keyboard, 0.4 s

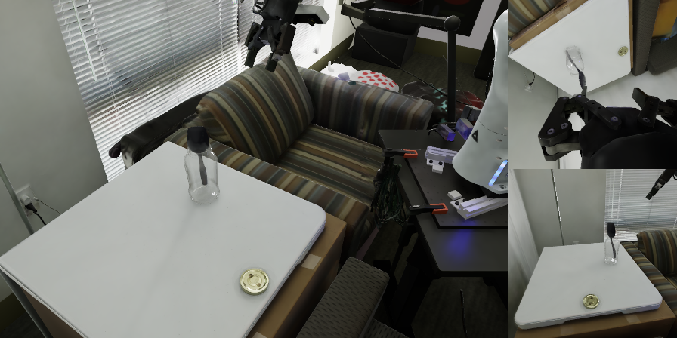R 10 390 835, -33 81 -48, 53 -26 -81, 88. Camera 760, 0 63 77, 100 0 0

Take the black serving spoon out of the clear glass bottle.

> a43 f30 s3 k6 q12 j10
